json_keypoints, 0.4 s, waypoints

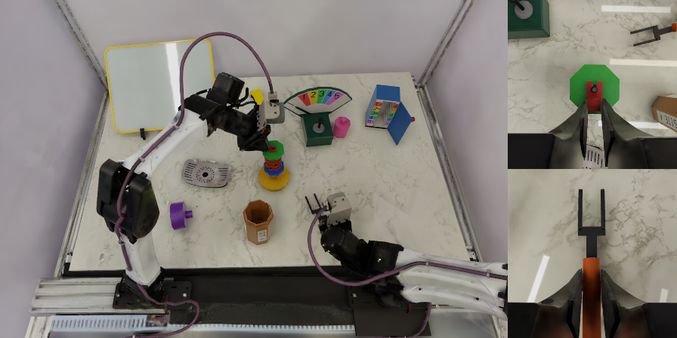R 173 -157 51, 82 24 -52, 30 -95 3, 18. L 348 2 195, 5 -78 -62, -100 -6 -1, 13. Camera -165 11 963, 50 3 -87, 0 -100 -3
{"right": {"points": [74.6, -185.5, 114.0, 167.1, -138.4, 50.9, 178.4, -174.6, 51.8]}, "left": {"points": [341.5, 95.6, 269.6, 331.4, 0.9, 194.7, 364.6, 3.1, 194.9]}}

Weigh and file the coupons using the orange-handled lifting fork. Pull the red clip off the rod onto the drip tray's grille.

{"right": {"points": [76.8, -180.5, 130.3, 172.5, -140.2, 69.2, 178.6, -159.6, 69.3]}, "left": {"points": [333.7, 113.1, 272.3, 330.8, 20.7, 195.1, 350.7, 22.5, 194.9]}}
